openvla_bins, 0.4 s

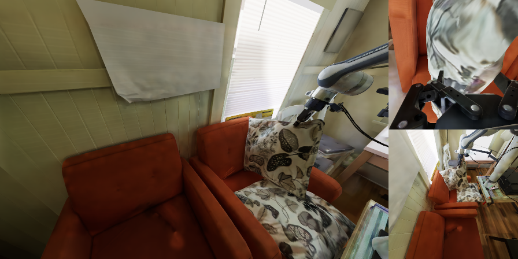R 626 -22 746, -33 82 47, -78 5 -63, 88. Camera 548, 3 -86 -52

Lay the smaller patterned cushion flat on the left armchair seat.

121 129 124 130 128 124 254
